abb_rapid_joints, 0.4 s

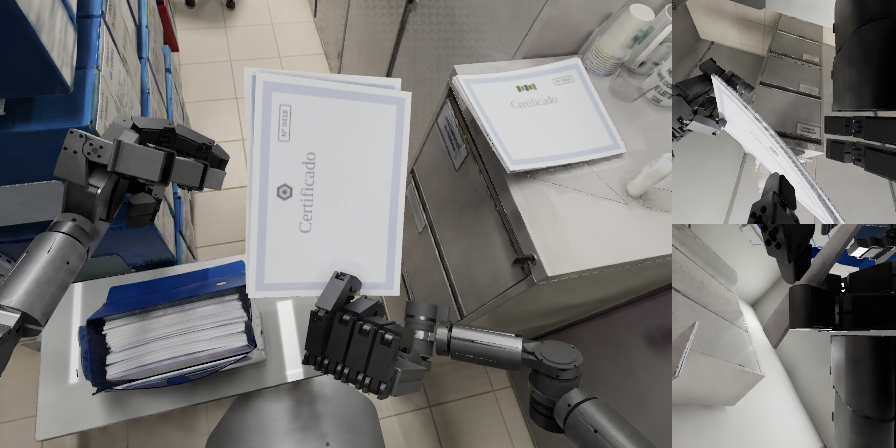R joints 136 -88 -3 53 -142 -88 -100, 353 -96 647, 88 -32 35, 40 9 -91, 3, tips -109 -56 138, -105 -70 116, -61 -59 80, -51 -80 42, -35 -101 41. L joints -151 -83 -68 107 -17 -92 92, 491 75 716, -26 -93 -27, 55 9 -83, 63, tips -107 48 147, -130 113 147, -108 132 148, -47 84 40, -29 104 40. Camera 175 27 1191, 42 -19 -89, -22 -97 11
T_ROB_R: MoveAbsJ [136.1,-88.5,-2.6,53.2,-141.8,-87.8,-99.7], vmax, fine, tool0;
T_ROB_R: g_MoveTo 3.1;
T_ROB_R: Set_thumb [-108.9,-55.9,138.3];
T_ROB_R: Set_index [-104.7,-69.9,115.7];
T_ROB_R: Set_middle [-61.1,-59.4,80.4];
T_ROB_R: Set_ring [-51.4,-80.1,42.1];
T_ROB_R: Set_little [-34.9,-101.4,40.9];
T_ROB_L: MoveAbsJ [-151.3,-82.8,-68.1,107.3,-17.0,-92.1,92.4], vmax, fine, tool0;
T_ROB_L: g_MoveTo 63.2;
T_ROB_L: Set_thumb [-107.5,48.3,146.8];
T_ROB_L: Set_index [-130.4,113.1,147.2];
T_ROB_L: Set_middle [-108.1,132.4,147.7];
T_ROB_L: Set_ring [-46.9,83.8,40.1];
T_ROB_L: Set_little [-28.8,103.7,40.1];

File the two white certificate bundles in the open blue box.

T_ROB_R: g_MoveTo 0.0;
T_ROB_R: Set_thumb [-109.4,-55.7,138.5];
T_ROB_R: Set_index [-104.7,-69.9,116.1];
T_ROB_R: Set_middle [-61.6,-59.8,80.5];
T_ROB_R: Set_ring [-51.6,-80.2,41.6];
T_ROB_R: Set_little [-35.1,-101.5,40.6];
T_ROB_L: MoveAbsJ [-146.7,-85.8,-67.2,109.7,-11.9,-89.7,88.5], vmax, fine, tool0;
T_ROB_L: g_MoveTo 61.6;
T_ROB_L: Set_thumb [-107.4,48.4,146.7];
T_ROB_L: Set_index [-129.8,112.4,147.2];
T_ROB_L: Set_middle [-107.4,131.6,147.7];
T_ROB_L: Set_ring [-46.9,83.8,40.3];
